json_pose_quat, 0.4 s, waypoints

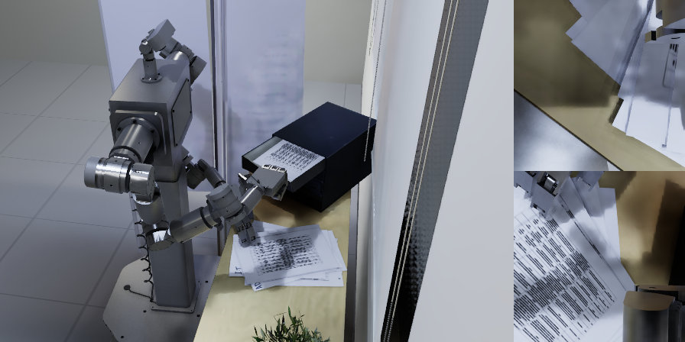R 361 -46 230, -13 23 -97, -77 -63 -4, 121, tips -60 -29 152, -101 -168 146, -76 -186 143, -6 -90 64. L 246 -12 37, -10 -5 -99, 88 -46 -7, 95, tips -60 62 142, -80 167 130, -60 197 128, -11 105 32. Camera 491 -1561 1374, -8 82 -56, 99 10 0
{"right": {"position": [0.361, -0.046, 0.230], "rotation": [0.075, -0.897, 0.422, 0.109], "gripper": 0.121, "thumb": [-0.060, -0.029, 0.152], "index": [-0.101, -0.168, 0.146], "middle": [-0.076, -0.186, 0.143], "ring": [-0.006, -0.090, 0.064]}, "left": {"position": [0.246, -0.012, 0.037], "rotation": [0.007, -0.853, -0.519, 0.057], "gripper": 0.095, "thumb": [-0.060, 0.062, 0.142], "index": [-0.080, 0.167, 0.130], "middle": [-0.060, 0.197, 0.128], "ring": [-0.011, 0.105, 0.032]}}

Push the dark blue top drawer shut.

{"right": {"position": [0.376, -0.026, 0.229], "rotation": [0.073, -0.897, 0.423, 0.104], "gripper": 0.124, "thumb": [-0.060, -0.030, 0.151], "index": [-0.101, -0.167, 0.147], "middle": [-0.075, -0.185, 0.143]}, "left": {"position": [0.252, -0.008, 0.037], "rotation": [0.008, -0.855, -0.515, 0.056], "gripper": 0.096}}
